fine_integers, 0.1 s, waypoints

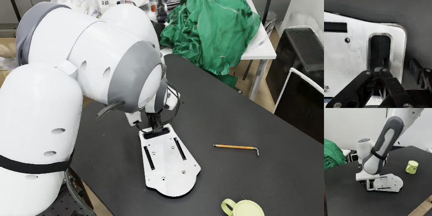R 519 219 14, -1 0 -100, 39 92 -1, 37. Camera 94 -258 876, 45 46 -76, 71 -70 0
51856,21900,1374,-6295,-30683,106,3663

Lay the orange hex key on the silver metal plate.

51551,21841,3099,-6330,-30672,-163,3660
